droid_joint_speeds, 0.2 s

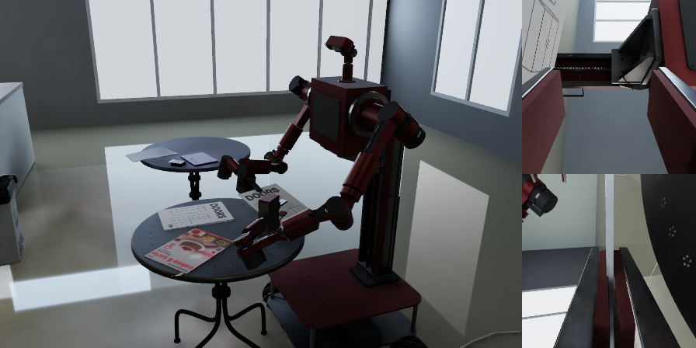R joints 123 -87 -100 -69 87 95 9, 379 -23 140, -19 96 -21, 6 -20 -98, 2. L joints -131 -73 148 -39 56 -117 -149, 383 252 179, -76 -65 -1, 0 -1 100, 39. Camera 988 1677 873, -32 -88 -34, -94 34 0

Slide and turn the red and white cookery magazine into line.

[-0.40, 0.17, 0.26, -1.11, -0.56, -0.60, 0.91, 1.00, 0.00, 0.00, 0.00, 0.00, 0.00, 0.00, 0.00, 0.56]
